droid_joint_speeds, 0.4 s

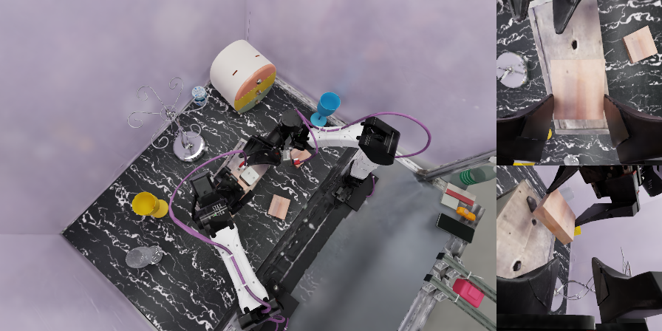R joints 16 96 51 48 -72 -64, 363 -41 247, 3 100 0, 39 -1 92, 50. L joints -26 105 110 -70 34 65, 339 65 239, 6 -65 -75, -98 9 -16, 72. Camera 207 161 1056, 16 -23 -96, -79 -62 1

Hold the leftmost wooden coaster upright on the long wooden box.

[0.00, 0.08, -0.07, 0.16, 0.00, -0.98, 0.45, 0.00, -0.01, -0.01, 0.02, -0.01, -0.01, 0.65]
